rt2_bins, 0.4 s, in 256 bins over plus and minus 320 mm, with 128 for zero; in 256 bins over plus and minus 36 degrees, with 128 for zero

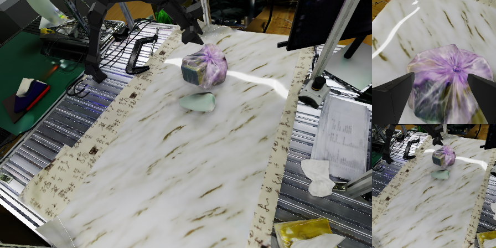R -424 -366 165, -44 -35 -83, -68 73 5, 70. Camera -968 161 686, 48 -28 -83, -71 -68 -18

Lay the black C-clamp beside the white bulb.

0 174 124 124 153 114 197 47
